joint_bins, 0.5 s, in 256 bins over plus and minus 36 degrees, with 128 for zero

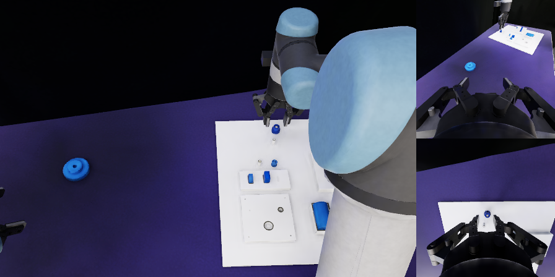R joints -191 -68 109 -131 -90 -2, 571 -224 56, -1 0 -100, -16 -99 0, 38. L joints -157 -83 136 -150 -140 80, 398 364 138, 39 -66 -64, -86 -50 0, 85. Camera 7 61 803, 58 -11 -81, -19 -98 0

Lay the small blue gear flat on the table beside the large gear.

128 128 128 128 128 128 113 128 128 128 128 128 128 255
